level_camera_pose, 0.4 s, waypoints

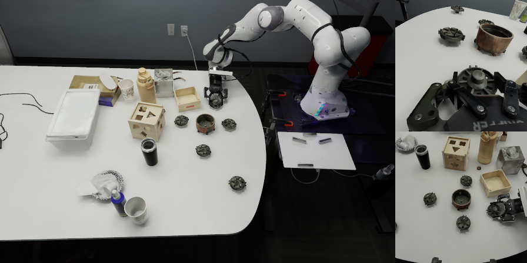R 106 1119 1130, -1 41 -91, -98 -16 -6, 70. Camera 1140, 0 77 64, 100 0 0
R526780532499541409402484494070

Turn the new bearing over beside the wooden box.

R527767529498545411455420461030
